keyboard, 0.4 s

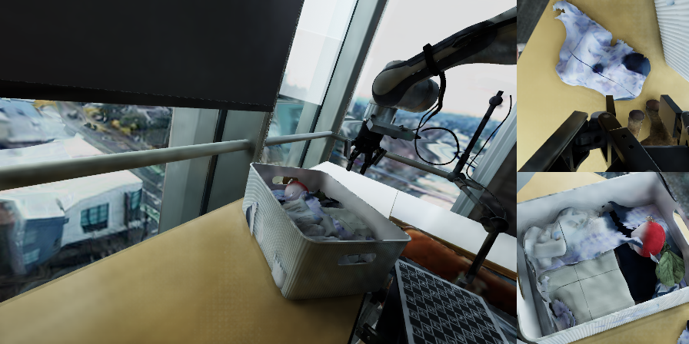R 397 208 801, 0 100 1, -100 0 -3, 46. Camera 408, 9 35 93, 97 -25 0

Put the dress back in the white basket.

> d29 f65 w18 q6 x1
